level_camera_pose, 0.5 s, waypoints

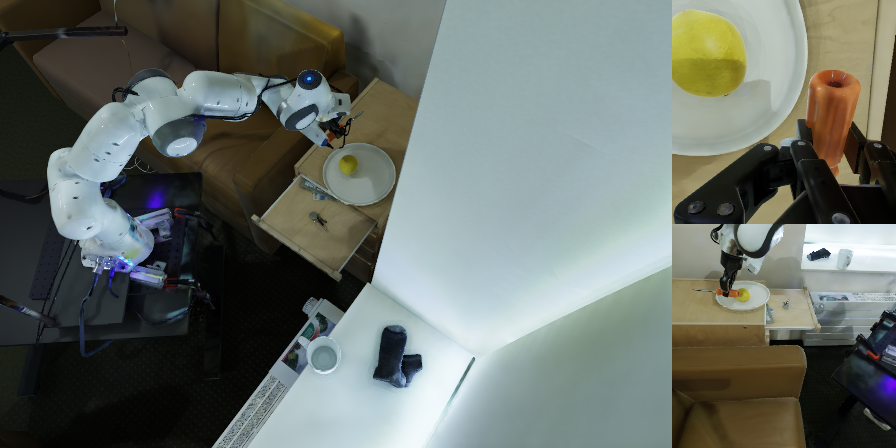R -12 1210 984, 20 95 23, -69 -3 72, 29. Camera 1354, -1 89 46, 100 1 0
R497803496520595523431497572029

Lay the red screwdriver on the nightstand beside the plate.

R498804500519596520428500569000
